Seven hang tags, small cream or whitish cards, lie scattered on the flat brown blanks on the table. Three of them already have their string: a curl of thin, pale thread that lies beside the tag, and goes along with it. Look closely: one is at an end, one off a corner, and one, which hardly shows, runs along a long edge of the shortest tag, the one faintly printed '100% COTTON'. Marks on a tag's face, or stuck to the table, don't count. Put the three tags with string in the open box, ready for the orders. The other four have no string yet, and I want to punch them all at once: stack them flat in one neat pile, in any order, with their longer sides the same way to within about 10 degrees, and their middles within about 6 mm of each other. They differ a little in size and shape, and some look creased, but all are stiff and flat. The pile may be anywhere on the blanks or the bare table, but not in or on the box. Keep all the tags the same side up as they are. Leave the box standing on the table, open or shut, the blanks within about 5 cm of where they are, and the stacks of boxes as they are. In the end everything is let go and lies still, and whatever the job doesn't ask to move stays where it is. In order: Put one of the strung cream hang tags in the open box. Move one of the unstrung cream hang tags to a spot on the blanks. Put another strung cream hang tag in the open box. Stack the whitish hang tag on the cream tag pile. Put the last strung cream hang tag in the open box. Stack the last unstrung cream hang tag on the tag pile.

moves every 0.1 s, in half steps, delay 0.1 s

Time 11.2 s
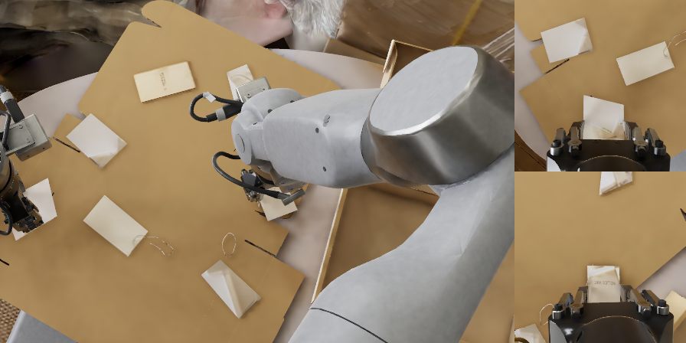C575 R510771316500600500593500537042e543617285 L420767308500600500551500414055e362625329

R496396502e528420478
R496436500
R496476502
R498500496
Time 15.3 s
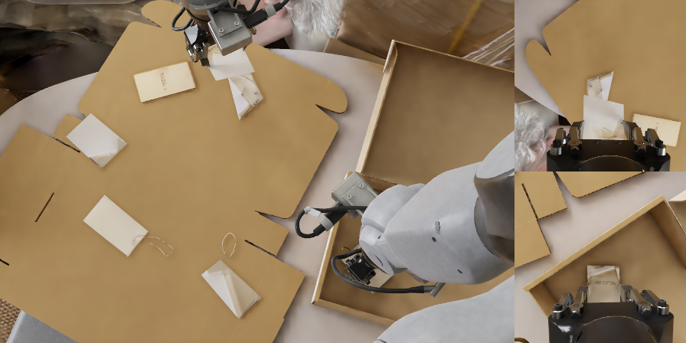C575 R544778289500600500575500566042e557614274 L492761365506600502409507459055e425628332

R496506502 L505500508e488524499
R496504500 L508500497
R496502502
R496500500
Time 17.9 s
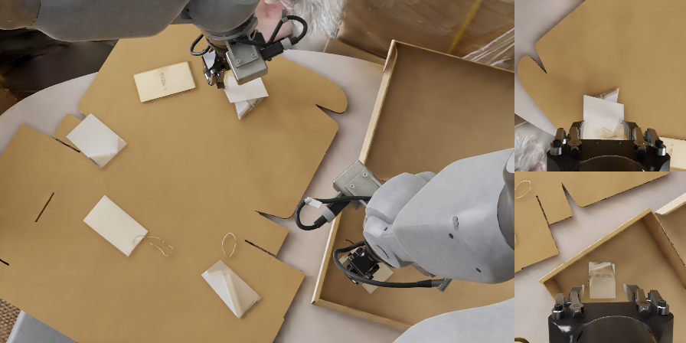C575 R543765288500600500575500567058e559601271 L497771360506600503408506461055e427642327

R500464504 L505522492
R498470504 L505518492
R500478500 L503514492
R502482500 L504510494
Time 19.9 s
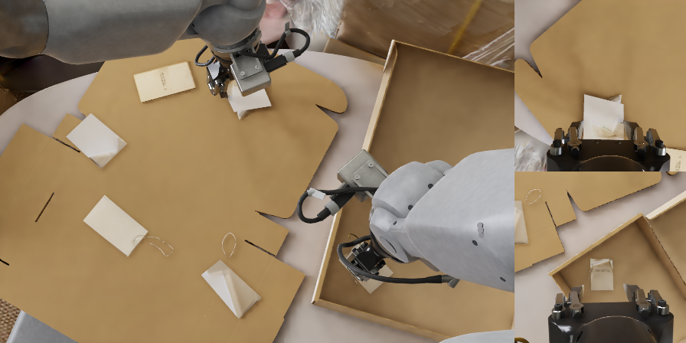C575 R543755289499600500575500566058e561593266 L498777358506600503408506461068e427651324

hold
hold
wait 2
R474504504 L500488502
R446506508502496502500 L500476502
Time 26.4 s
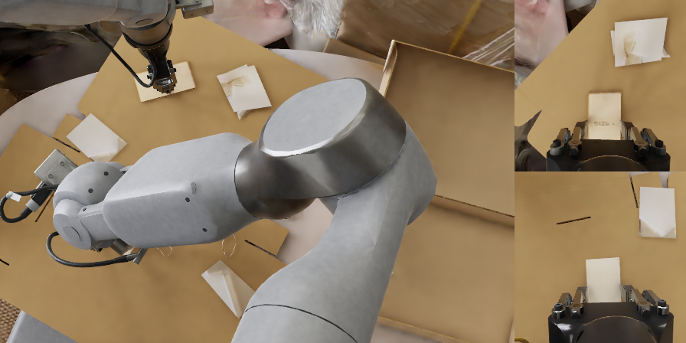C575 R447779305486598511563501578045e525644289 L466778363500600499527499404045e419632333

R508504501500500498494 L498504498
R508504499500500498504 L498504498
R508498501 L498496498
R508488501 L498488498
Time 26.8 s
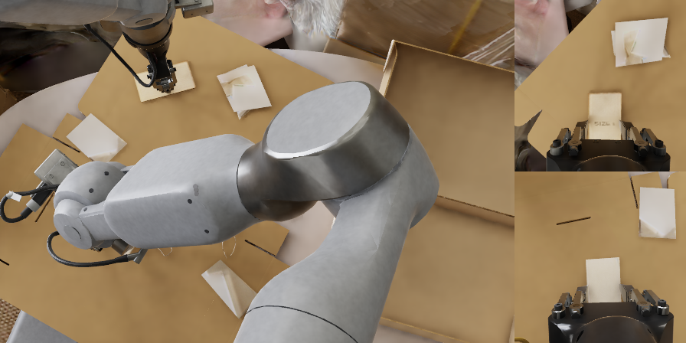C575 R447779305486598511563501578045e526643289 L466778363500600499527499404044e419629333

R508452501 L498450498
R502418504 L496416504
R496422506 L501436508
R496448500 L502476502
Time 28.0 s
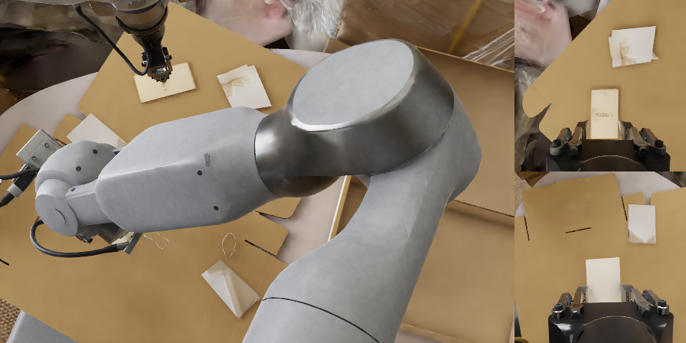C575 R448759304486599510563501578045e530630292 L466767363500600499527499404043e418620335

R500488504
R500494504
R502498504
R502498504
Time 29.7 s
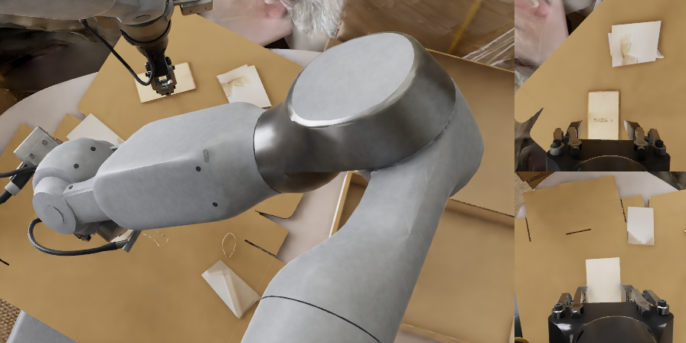C575 R448758305486598511563500578045e530628292 L466775362500600500527500404060e421627333

L498514502
L498516502
L496518500
L498512500
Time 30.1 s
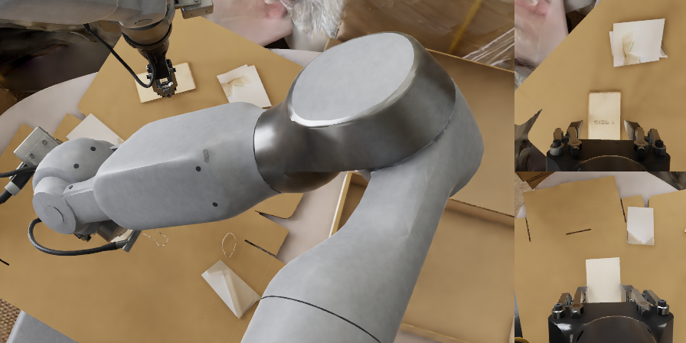C575 R448758305486598511563500578045e530628292 L466777362501600500527500404060e421629333

L498508500
L498508500
L498508500500502502481
L498506500500502502481
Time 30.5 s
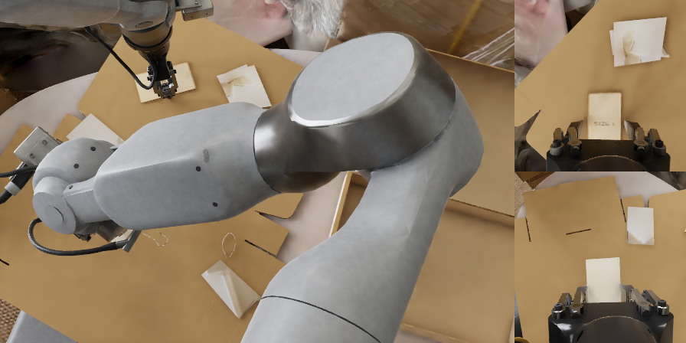C575 R448758305486598511563500578045e530628292 L466778362500600500526500404056e422630332

L498504500500500500485
L494504500500500500494
L494504500500500502494
L494504500500500502494
L494504500500500502504
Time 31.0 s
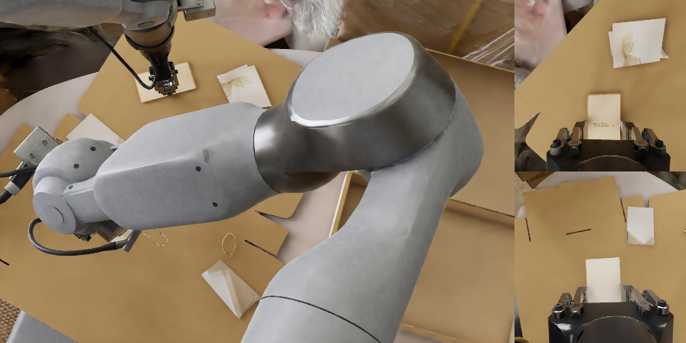C575 R448758305486598511563500578045e531627292 L467778362500600500526500403048e422630332

L494504500
L494504500
L494504500
L494504498
L494504498
L494504500
L494504500
L494504498
L494504498
L494504500
L494504500
L494504498
R528500498 L494496498
R554498496500502500500 L494488500
R574500495 L496474500500504500500
R570500493500502500500 L502462504502506500500
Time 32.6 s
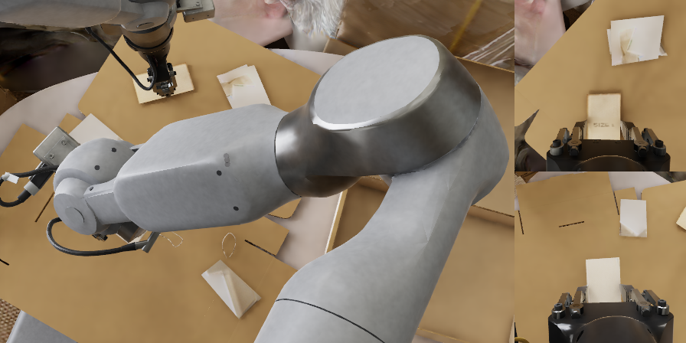C575 R455758305486598511563500577045e535625290 L466777362500600499525500403048e422629332

R572500493 L506464504502516498500
R572498493500504500500 L510470501500524498500
R572498495e533462482 L512476499500528500500
R572500493e527458484 L518476499502528500500
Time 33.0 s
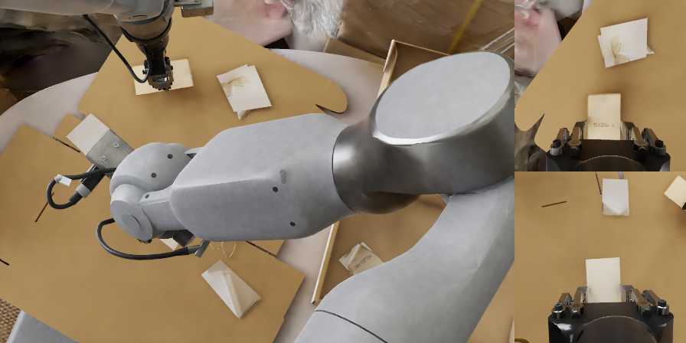C575 R471758303486598511565501576045e545620284 L467771362500600500510500401048e422623333

R574498497 L524482496500528500500e504490500
R574500493500504498500 L524484498500528500500e500496500
R572500495 L530490498500526496500
R570500493e524468478 L528492498500526498500
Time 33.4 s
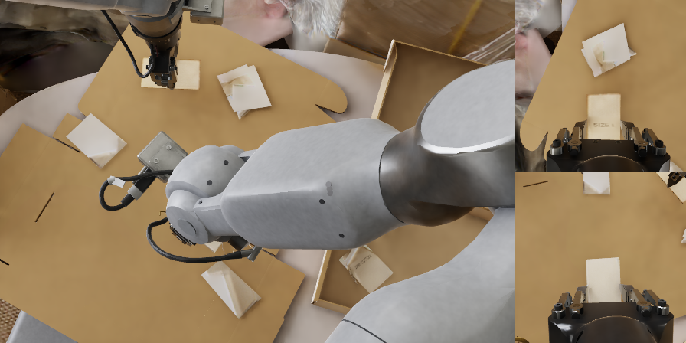C575 R485758303487598512566500575045e551613280 L472768361501600500490500401048e425621333

R572500495500502500500e523466478 L528494500502528500500
R574498495 L528494502504528498500e504506498
R576500495500504500500 L526496500502528498500e496512500
R574500499 L530498494498524498500
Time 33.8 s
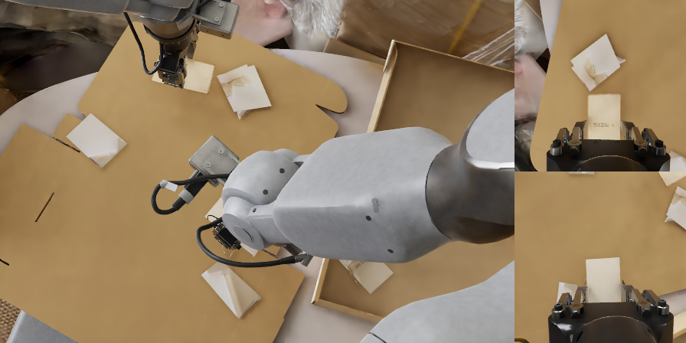C575 R500758301486598512567500574045e556608274 L476768361502600501469502405048e427621332

R574500497500504498500 L530498496500526498500
R574500497 L530498498502528498500e502514498
R574500497 L524498498502526500500e494518500
R576500499500504500500 L530498494500524498500
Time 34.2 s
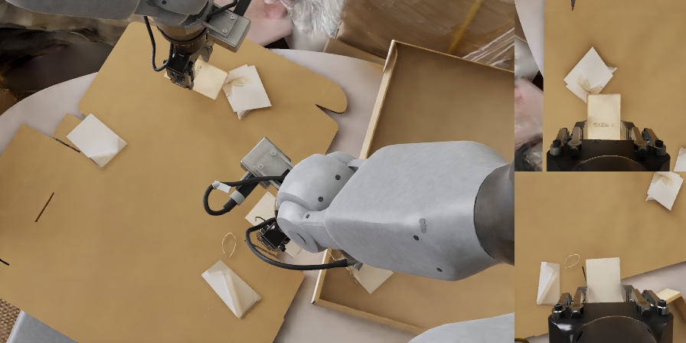C575 R512758301487598512568500574045e561605269 L481768360502600501453502412048e428623331

R574500499 L530498496500526498500
R576500499 L530498498502528500500e502518496
R574500497500504498500e529496458 L526500498502528500500e494522498
R576500497e529498454 L531500492500524496500
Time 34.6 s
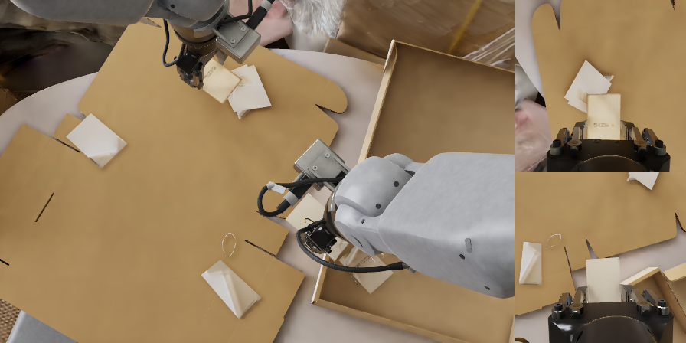C575 R529758300487599511569500572045e566602262 L487768359503600502434503425048e429626331

R572500497502504500500 L528500496502524498500
R574500499 L528500496502526500500
R576504497500504500500 L530504494500526498500
R574510499 L532506496500526498500
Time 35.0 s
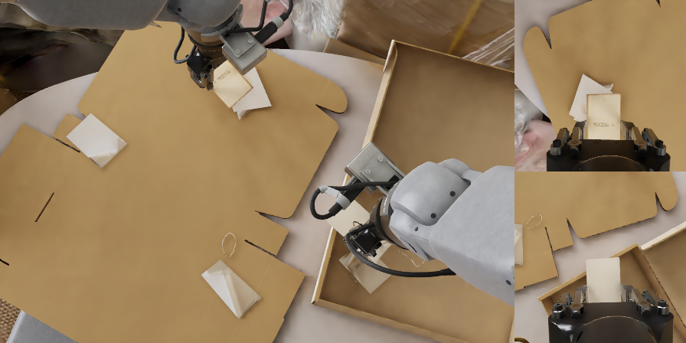C575 R542758299487598512570501571045e570602256 L491768359504600502421505439048e429631330

R562532500 L528510496502526498500
R548552497500504498500e508546493 L527514492500526498500
R524562492e504556500 L520516493500524500500
R510554497 L518514495500518498500
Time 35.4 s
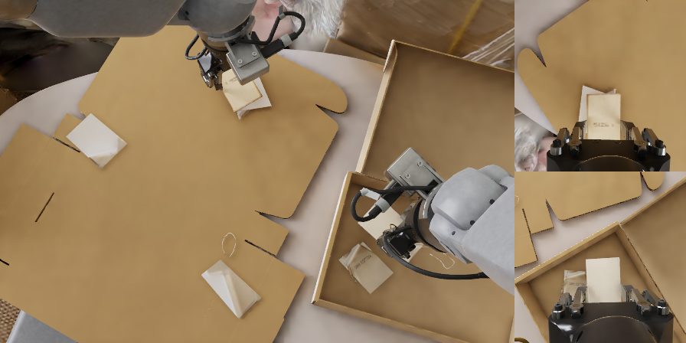C575 R552766299488598512572500570045e571607255 L496771359504600503410505456048e429638328

R502546498 L512512497500514498500
R504526500 L508506499500508498500
R502522500 L506508498
R500522502 L504510502500502500500
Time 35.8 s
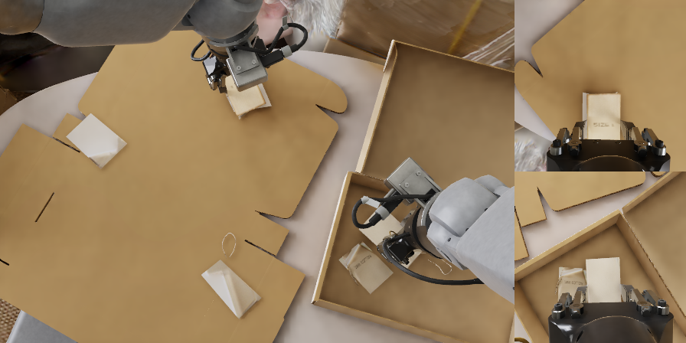C575 R552772299488598512572500570045e570614256 L497773358506600502407506463048e428643327

R498524498 L504512500
R500520498 L506510498500502498500
R500518500 L506508498
R500518500 L504506500
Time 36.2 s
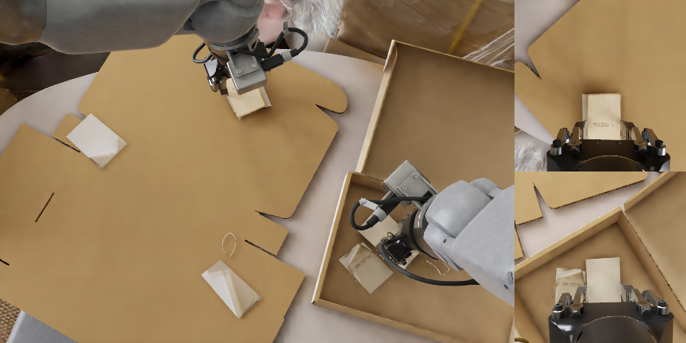C575 R552776299488598512572500570045e569617257 L497775358506600503407506465048e427646325

R500516500 L502506500500502500500
R500516500e502518494 L502506500
R500512500e503514492 L504504500
R502506496 L504502500
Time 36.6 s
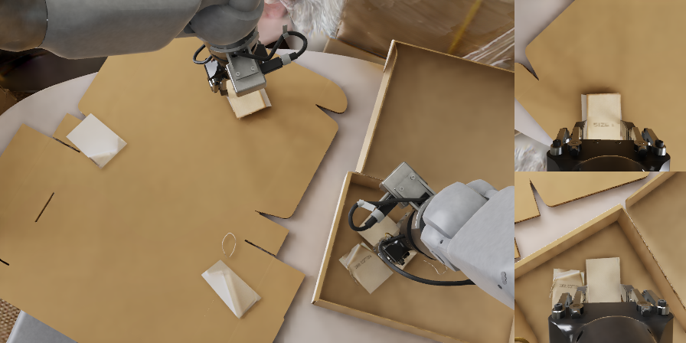C575 R552779299488598513572500570045e569619257 L497776358506600503406506466048e427648325

R502502496
hold
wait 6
L502500498
L504500498
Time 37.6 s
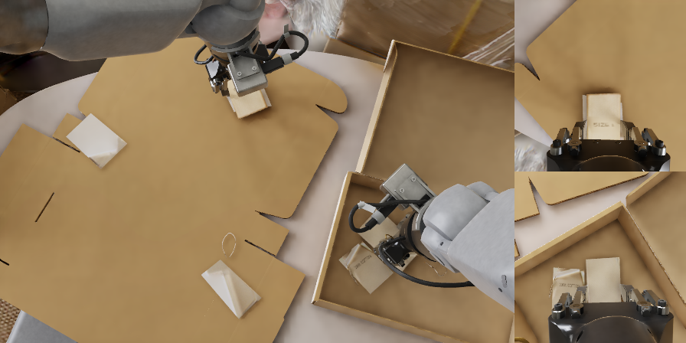C575 R552779299488598512572500570045e569620257 L498776358506600503406506466048e427649324

R500500500500502500517 L504500498500500500517
R500500500500502500517 L502500500500500500517
R498500500500500500513 L500500500500500500513
hold
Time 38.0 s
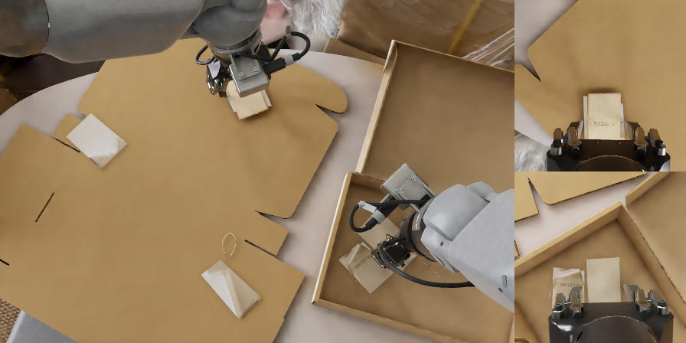C575 R552779299488598512572500569061e569620257 L498776358506600503406506466064e427650324

hold
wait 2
R500488500 L500488500
R500476500 L500476500
R502454504 L498456504500494500500
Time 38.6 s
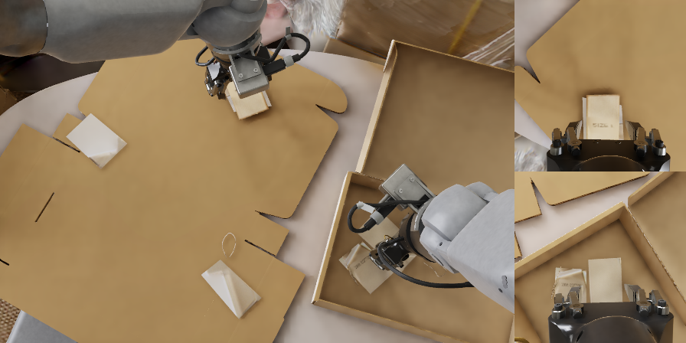C575 R552777298488599512572500569061e570617256 L498775357505600502406506466064e425649325

R502438502 L494444502500490500500e463482521
R498428502 L480446497500488500500e446486524
R494428498498500498500e517450461 L469454486498488498500
R473438494e514462467 L455472483498490500500
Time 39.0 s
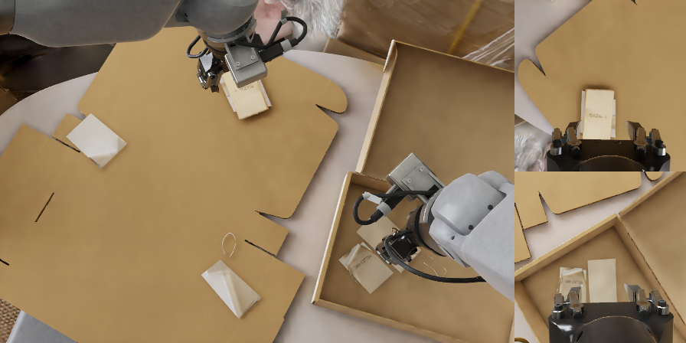C575 R553765298490599511572500569061e572609252 L493766357504600502409505458064e416646329

R449448494498502498500 L451482482498488500500
R435470485 L446492478498488500505
R429486483498498498500 L444494480498488500505
R426496479496498498500 L446496480500488500505
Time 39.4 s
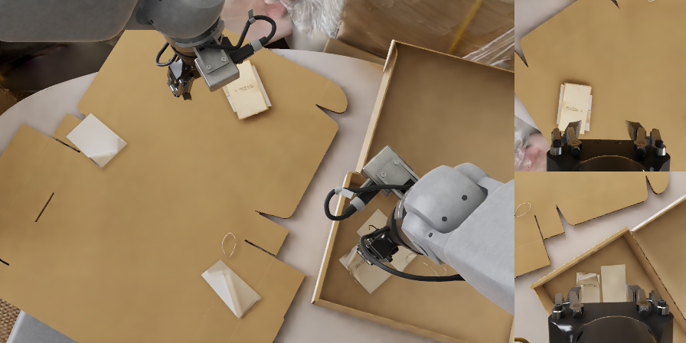C575 R542758295492599510573499569061e573605250 L482764353503600501414504450067e404644332

R422498482496498498500 L446496480500488500500e440506498
R426500477496500498500 L446498478498490502500e440508496
R426500477496500498500 L442500476498488502500
R426500477496498498500e472500550 L444500478498488500500
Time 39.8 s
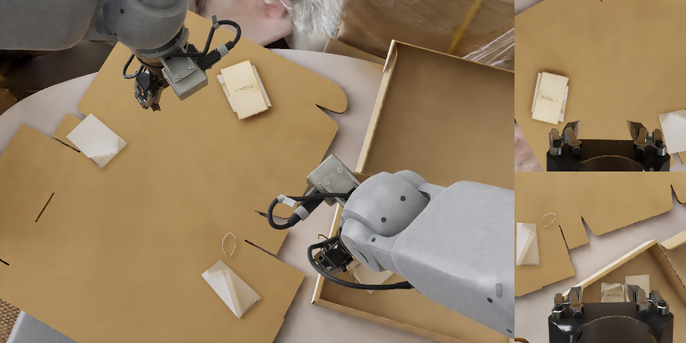C575 R529758292495600507573499568061e570606255 L471763349502600502418502442069e392644332

R424500477496498498500e464496561 L444500478498488500500
R430502479 L444500480500488500500
R432504479496498498500 L444498478500488500500
R428510475494500498500e458516557 L442500478498488502500
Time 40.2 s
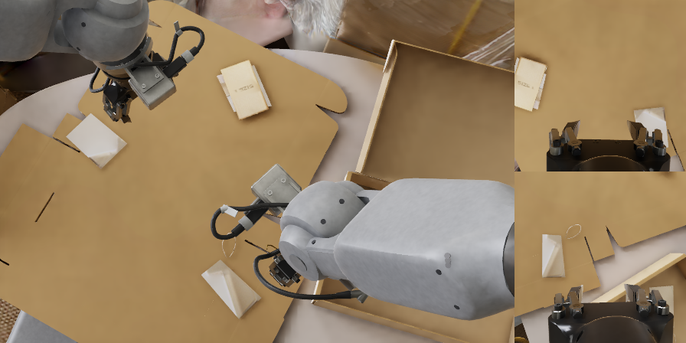C575 R516758288496600505573499569061e565608263 L461763346502600501423502436069e383644331

R428514479496500498500e449516566 L444500478498488500500
R461510487 L469500486500494500500
R467510486498498498500 L469500486500494500500
R463512491e461510541 L469498488500492500500
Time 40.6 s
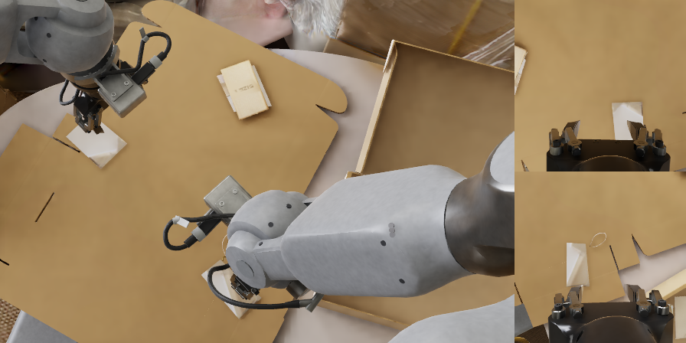C575 R505760285498600503573499569061e557611274 L451763342501600501428501431069e373643329

R455514485496500500500e453508547 L461500489498492502500
R479508491 L481500493
R486506497 L485500493500496500500e481506489
R482506497 L481500493e477508488
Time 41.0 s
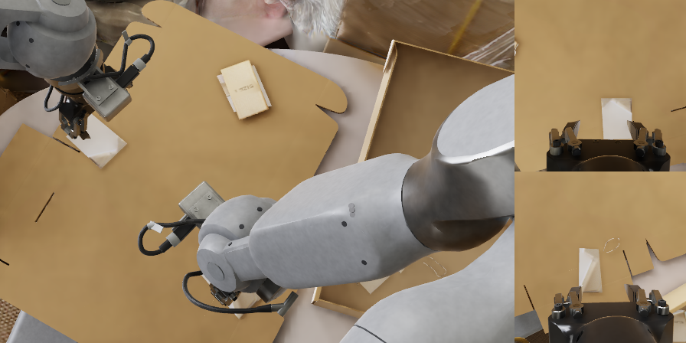C575 R499762283499600501573500569061e551613280 L446763340500600500431500428069e369643327

R478506496500500498500e472506524 L479500493500496500500
R482506495e472502524 L486498495
R488504497 L488500497500496500500
R490504497 L488500499
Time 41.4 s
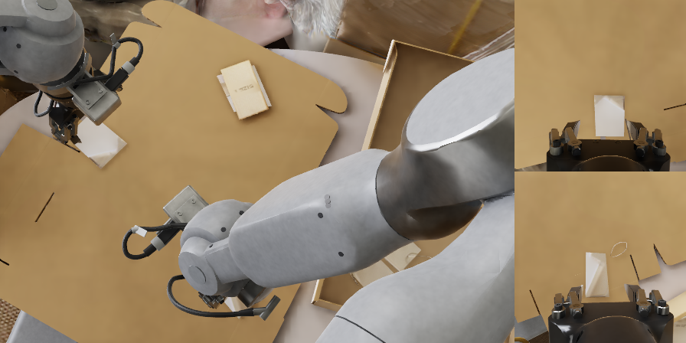C575 R495763282500600501573500569061e547614283 L443763339500600500432500426069e366643326

R486506497 L488500499
R484506497498500500500 L488500497500496500500
R492504501 L492500499
hold
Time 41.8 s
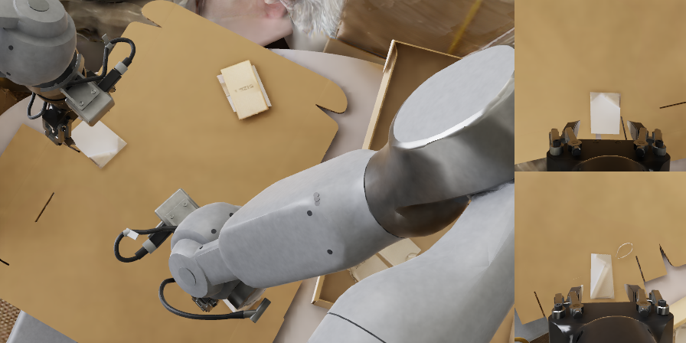C575 R492764281500600500572500569061e546615284 L440763338500600500434500425069e364643325

hold
hold
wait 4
R498524498500500500489 L500524498500500500496
R500548498500500500489 L502548496
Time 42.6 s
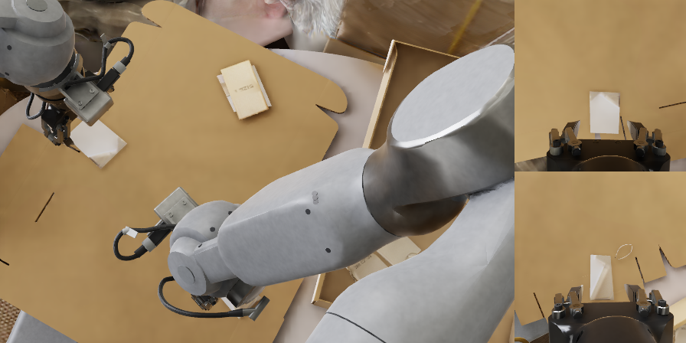C575 R492766281500600500573500569058e545618284 L441764339500600500434501425069e364644325

R502562496500498500490 L499564492500500502494
R504564498500498500495 L497566492
R504548498e503548490 L498550494
R504530500e509536485 L498534496
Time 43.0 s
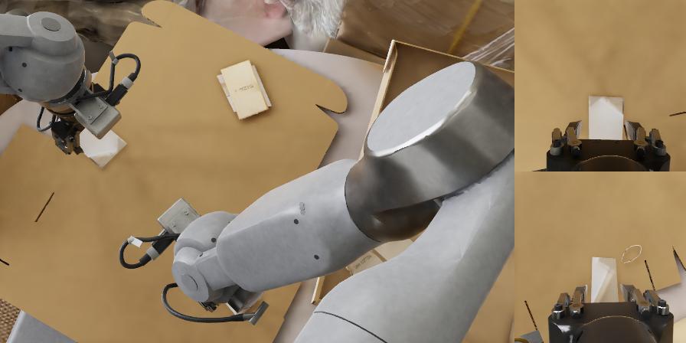C575 R492776280499600500572501570048e543625285 L441775338500600500434500425063e367649324

R502516502 L500520502
R502510504 L500514500
R502504504500502498482 L500508500500502500481
R502504502500502498482 L500504498500502500481
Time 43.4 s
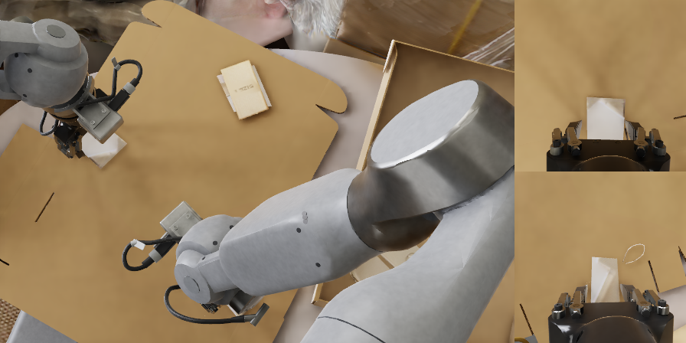C575 R492779280500600499572501569043e544629283 L440778338500600500434500425058e368651323

R502504502502500500487 L500502498500502500486
R504504502502500500494 L500502500500502500494e498508494
R504504500502500500494 L498502500500502500494e498508494
R504504500500500500494 L498502498500500500494
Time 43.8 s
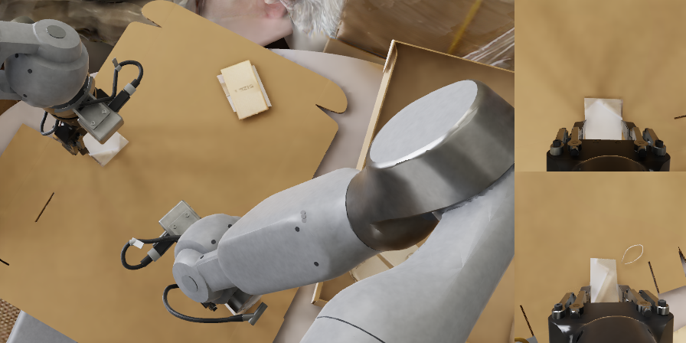C575 R492779281499600500572501569036e544629283 L441778338500600500434500425050e368651323

R504496500500500500504 L498494498500500500504
R504488502 L498486498
R504450502 L498450500
R504418502 L500416502
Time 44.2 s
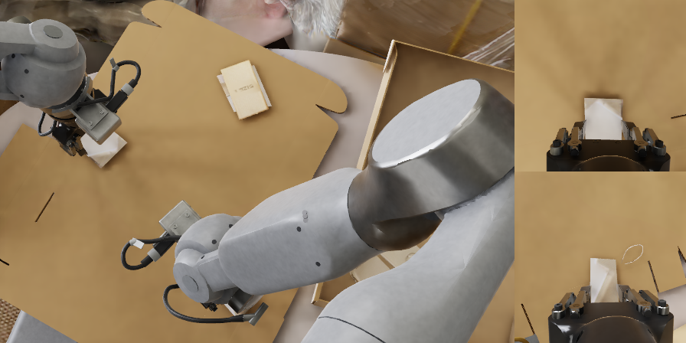C575 R492776280500600499572501569036e545626283 L440774337499600500434500425050e366650323

R500424504 L506438506
R498448502 L508476501
R500466500
R502472504
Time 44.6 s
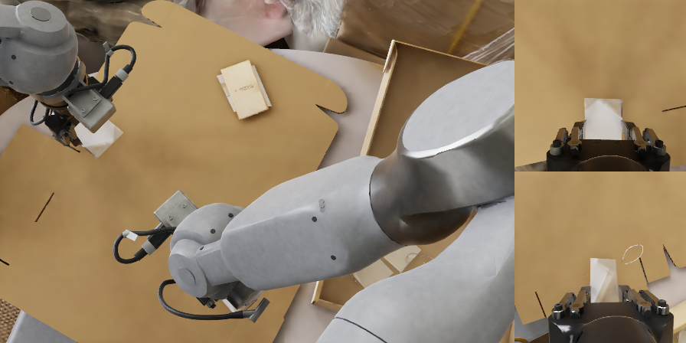C575 R492764280499600499572501569036e548617282 L441767338500600501434501425050e364646324

R502478502
R502480504e491474509
R502482504e487474511
R504484502
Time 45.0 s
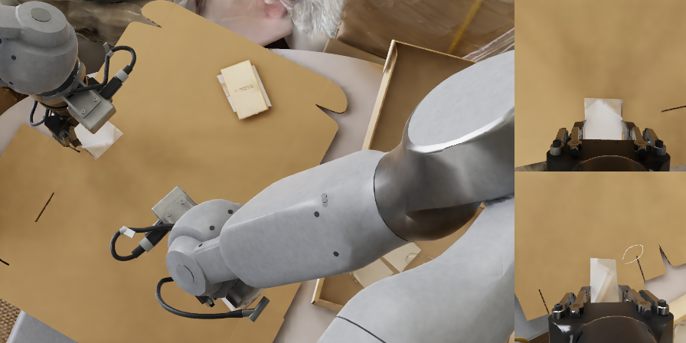C575 R492760281499600500572501569036e548613282 L441767338500600500434500425050e364646324

R502486500 Le498510494
R502486500 Le498510494
R502490502
R502494502
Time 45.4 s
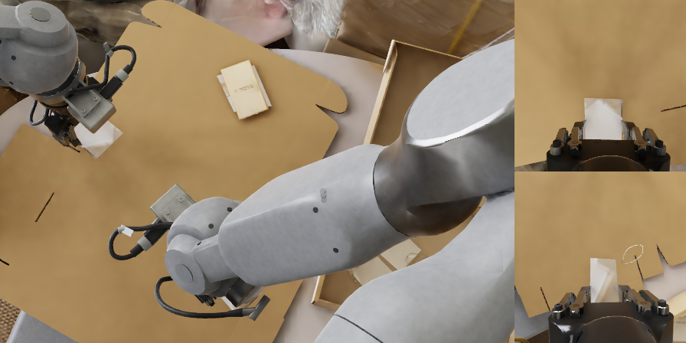C575 R492758280499600500572501569036e547611283 L441767337500600500434500425050e364647323

hold
R502498504
R502498504
hold
hold
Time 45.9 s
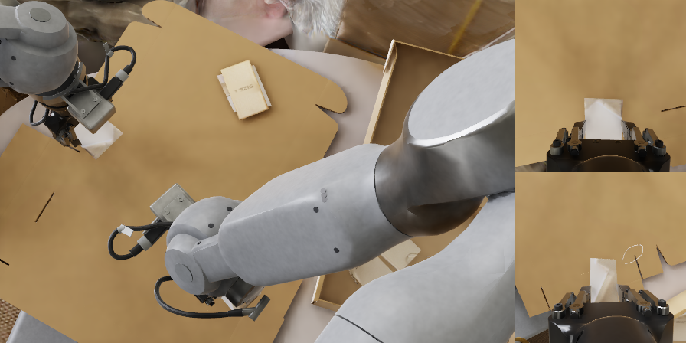C575 R492758280499600500572501569036e548610282 L441767338500600500434500425050e364647323

hold
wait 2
R528500498500502498500 L517500507500504500500
R554500498 L535500514500508500500
R570502497500504500500 L550500520502510498500
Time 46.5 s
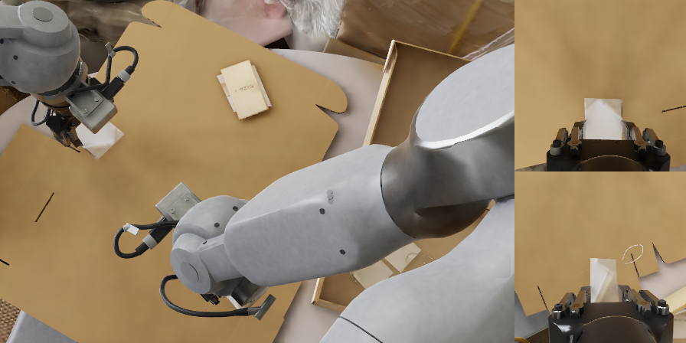C575 R497758281500600500573500569036e550608280 L444767338500600500432500427050e366648324

R572500499500506500500 L550500522502510498500
R574500499e520468476 L548500521502510500500
R572500501500504500500e517468479 L550498522502510500500
R576500501500504498500 L550498520502510500500
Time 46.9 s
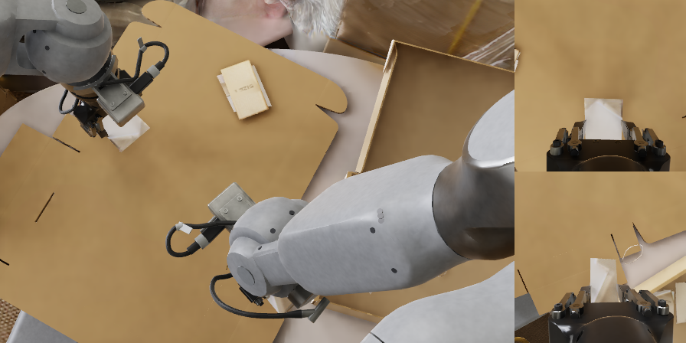C575 R511758280499600500574501567036e556603274 L453767341501600500426501432050e374649326

R576502501502506498500 L548500523502510500500
R572502499 L550500520502510498500e542512505
R574500497500504500500 L550500522502510498500e542512503
R574500501500506500500 L550500520500510498500
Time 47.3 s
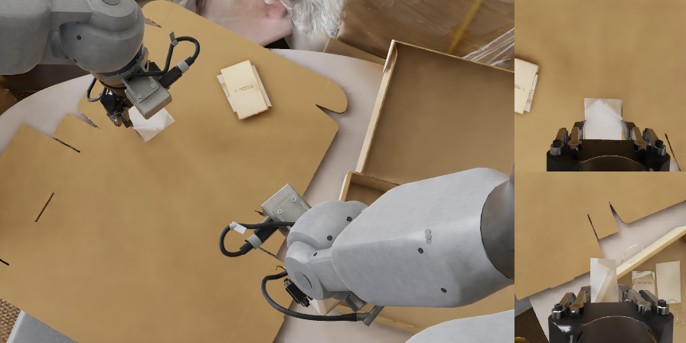C575 R526758280499600500576500565036e560599268 L463767345502600501422503438050e383650328

R576500503 L550500520502510500500
R576500501500504498500 L550498524502510500500
R576500501500506498500 L552498520502510500500
R574500501 L548498523502508500500
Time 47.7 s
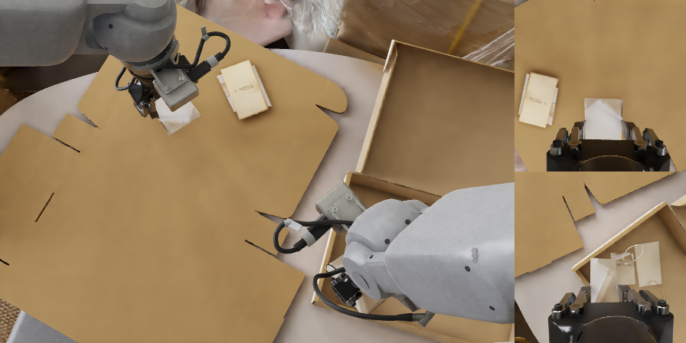C575 R540758279500600500579500562036e564596262 L473767348503600501417503444050e392651329

R576500501500504500500e523496462 L550498522502510500500
R576500501e523498462 L548498523502510500500
R578502500500506498500 L550498522502510498500
R576506501 L548500523502510498500
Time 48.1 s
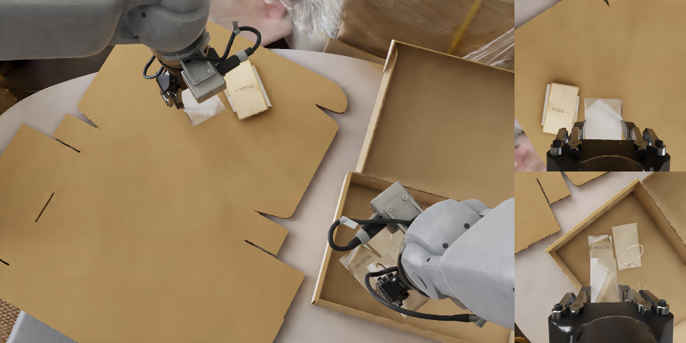C575 R554758279499600500580501560036e568595257 L483767351504600501413504451050e402651328

R576510501502504498500 L548500525504508500500
R562530498500506498500 L550502524504508500500
R546552495 L550506522502510500500e553514484
R524560494500504500500e508558501 L540514521502510500500e547518481
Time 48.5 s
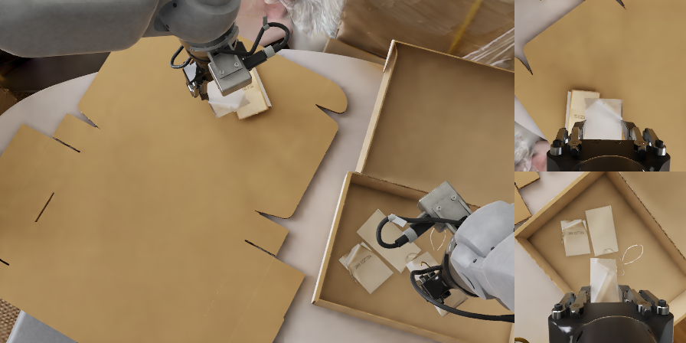C575 R566763279500600500582500557036e569599255 L492767356504600502409505458050e412652327

R512554499e508554499 L531522512500506498500
R504546498 L523522508
R502528500 L513512507502502500500
R500522500 L508512503
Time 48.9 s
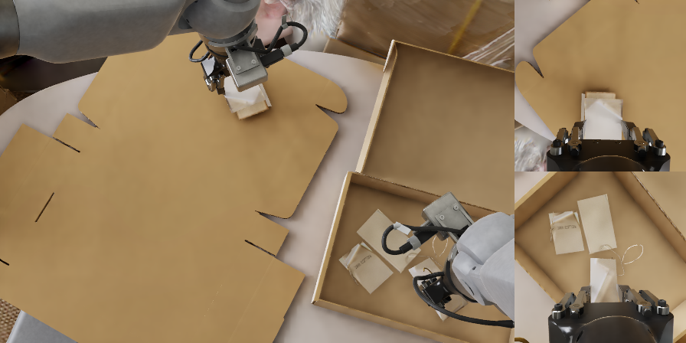C575 R568772279500600501583500556036e570608256 L497771357505600502408506461050e419655324

R500524502 L504516502
R500524498 L504516502
R502520498 L504514502
R500518500 L504512502500502500500
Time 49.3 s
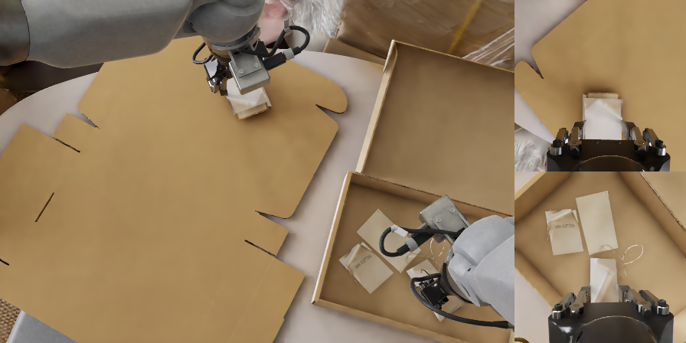C575 R568775279500600501583499556036e570611257 L497773358505600503408506461050e421656323

R500516500 L504512500
R500516500 L504510502
R500516500 L504510502
R498512500 L504508500
